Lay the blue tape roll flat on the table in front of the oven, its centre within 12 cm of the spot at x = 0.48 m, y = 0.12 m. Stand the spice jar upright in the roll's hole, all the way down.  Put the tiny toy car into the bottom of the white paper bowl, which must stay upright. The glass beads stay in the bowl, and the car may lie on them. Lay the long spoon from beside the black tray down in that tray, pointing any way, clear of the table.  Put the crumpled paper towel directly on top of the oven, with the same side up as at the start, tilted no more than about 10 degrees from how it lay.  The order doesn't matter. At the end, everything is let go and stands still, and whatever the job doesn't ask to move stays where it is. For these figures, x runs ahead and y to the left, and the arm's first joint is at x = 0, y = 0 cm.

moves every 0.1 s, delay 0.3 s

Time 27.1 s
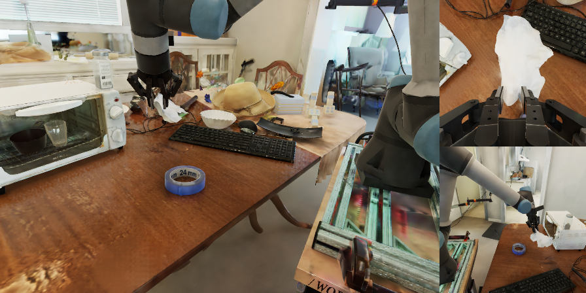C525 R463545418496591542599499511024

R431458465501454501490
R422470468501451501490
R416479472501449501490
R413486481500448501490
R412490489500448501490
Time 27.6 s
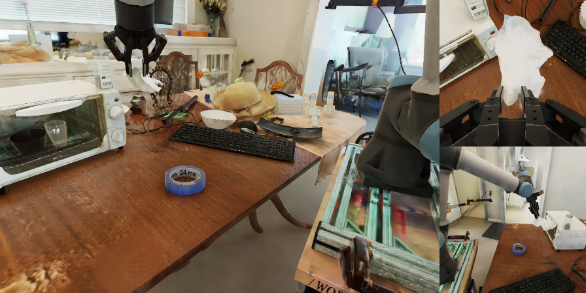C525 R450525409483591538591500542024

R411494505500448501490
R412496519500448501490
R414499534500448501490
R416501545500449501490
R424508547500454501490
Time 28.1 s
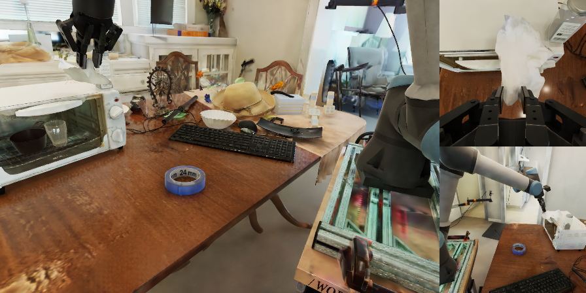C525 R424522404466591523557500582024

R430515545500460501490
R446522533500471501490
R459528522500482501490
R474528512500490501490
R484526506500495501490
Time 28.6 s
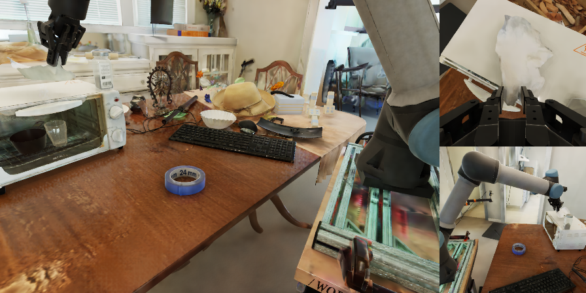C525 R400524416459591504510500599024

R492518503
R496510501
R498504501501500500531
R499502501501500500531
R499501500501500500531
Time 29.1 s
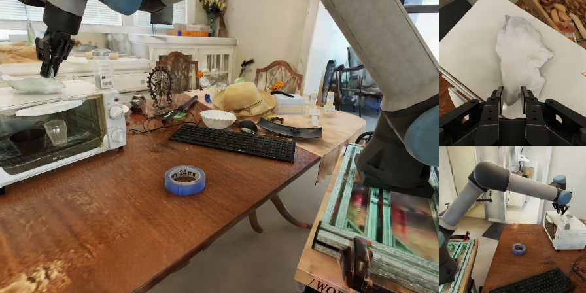C525 R392532420458591499498501600024

R499500500500500500531
R499499499500500500527
R500498499500500500513
hold
hold
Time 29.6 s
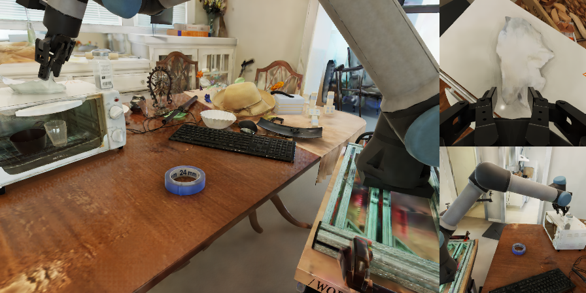C525 R392533421458591499498500600049

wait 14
R505490501
R510479501
R522465505500504501525
R532453510501508502525
R542454518501519504525
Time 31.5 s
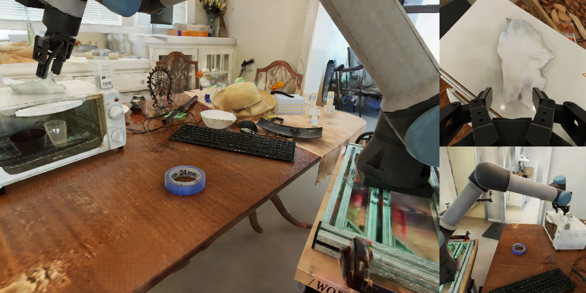C525 R392532421458591499498500600055

R549458524502529506525
R553465530503538508514
R556470534503543509500
R554475536504546510500
R552479536504547510500
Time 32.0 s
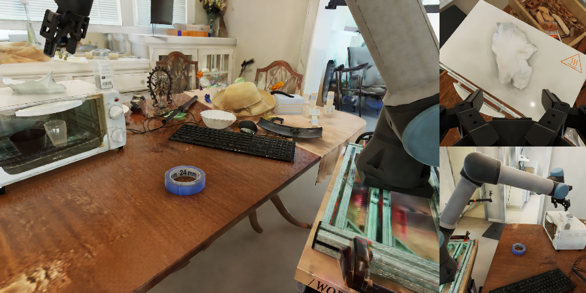C525 R402519424455589506511499599080

R545487536504542509500
R539494535503537508500
R525504530502526506500
R514511524501516504500
R506512517501509502500
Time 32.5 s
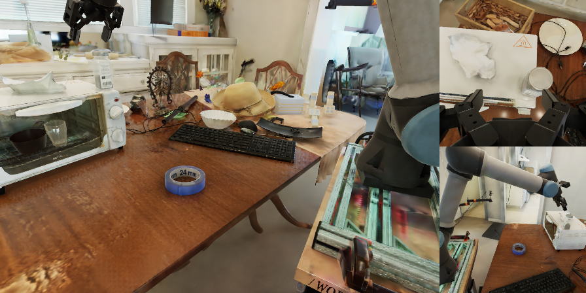C525 R417512434456584530554498584080

R502510511500504501500
R501509507
R500508504
R500507502
R500507501
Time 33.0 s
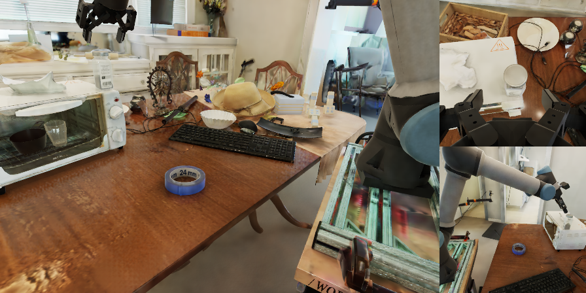C525 R422512440458582539568500573080

R500507501
R500505501
R500504500
hold
hold
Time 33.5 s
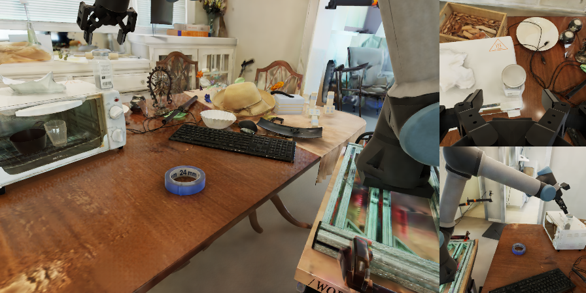C525 R422514441458582539569500573080

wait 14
R497509505
R493519509
R487531515
R482541519
R481542520
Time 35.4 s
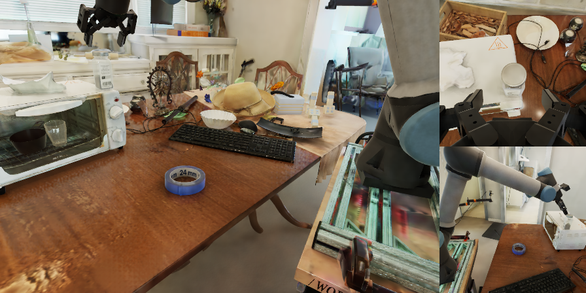C525 R422515441458582539569500573080

R482540519
R485534516
R488528513
R491521510500500500460
R494514507500500500460
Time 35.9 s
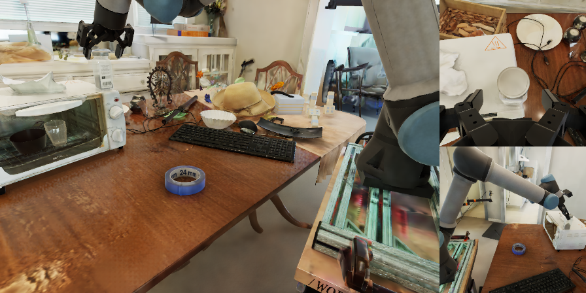C525 R417524446458582539569500573080

R496510505500500500460
R498507503
R499506503500500500460
R499505502500500499460
R500504502500500499460
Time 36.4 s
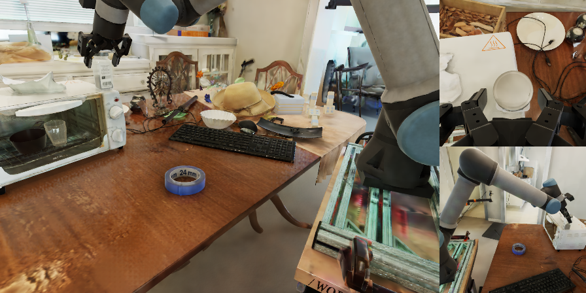C525 R415529448458582539569500573062

R500504501500500499460
R500503501500500499461
R501503500500500499461
R501503500
R502503500
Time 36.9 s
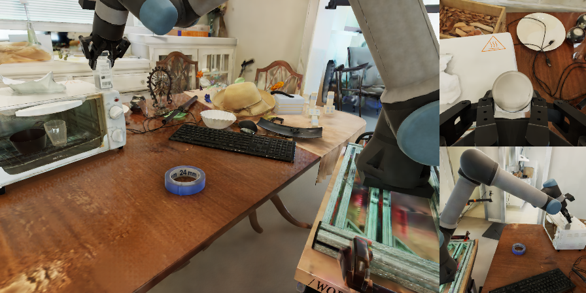C525 R415530449458582539569500573039

R502503500
R502503500
R502503500
R502503500
R502503500
R502503500
R502503500
R502503500
R502503500
R502503500
R505491498
R507478496
R526474482500497499490
R543470469500494500490
R561486456500491500490
R573504446500489501490
R580522440500487501490
R583534438500484501490
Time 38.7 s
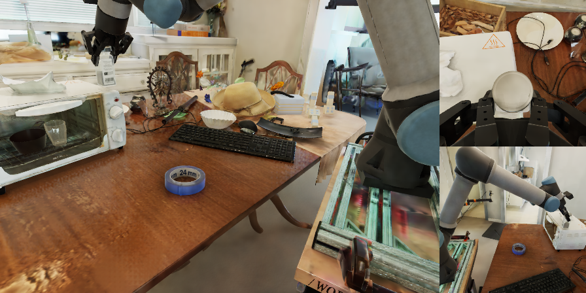C525 R419526446458582538567500574039

R584542437500483501490
R584546437501482501490
R584549437501482501490
R584550437501483501490
R583552437500483501490
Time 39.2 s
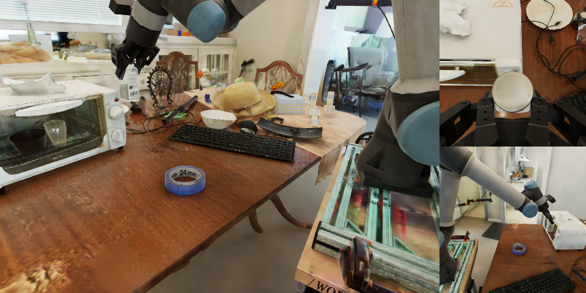C525 R442533429453582532556500583039

R583553438500483501490
R575557443500485501490
R568559449500488501490
R552552461500492501490
R538544471500495500490
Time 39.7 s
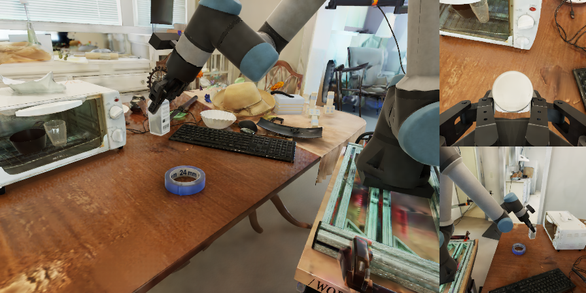C525 R466550410448582523541500591039

R524530481
R514518488
R508509493
R504504496
R503501497
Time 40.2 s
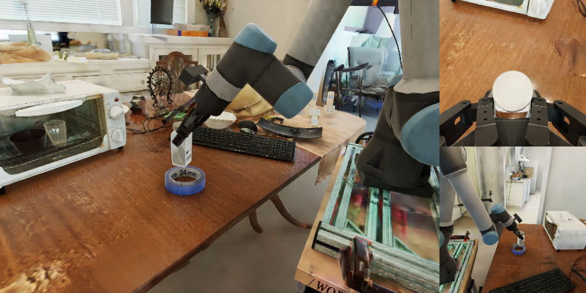C525 R480565399446582519533500594039

R502500498
hold
hold
hold
R499498501
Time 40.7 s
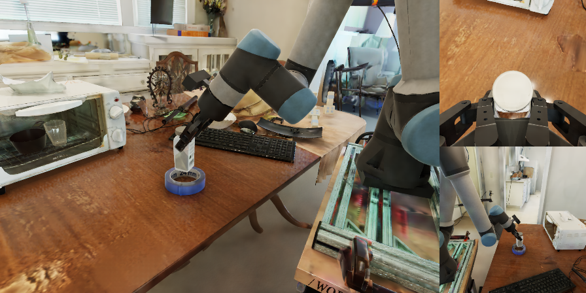C525 R482567398446582519532500595039

R499498501
R499498501
R499498501
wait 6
R500510500
R500519500
R500527500
R500532500
R500531500
R501529500
